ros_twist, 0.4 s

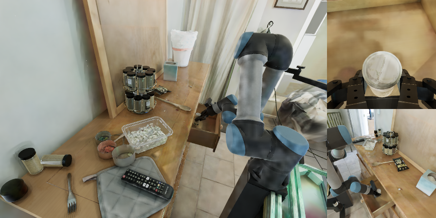R 414 -381 133, 67 2 -74, 2 -100 0, 37. Camera 231 607 806, 36 -76 -54, -89 -46 6

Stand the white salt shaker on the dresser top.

twist: {linear: {x: -0.069, y: -0.010, z: 0.182}, angular: {x: 0.00, y: -0.01, z: 0.00}}
gripper: {position: 0.000}
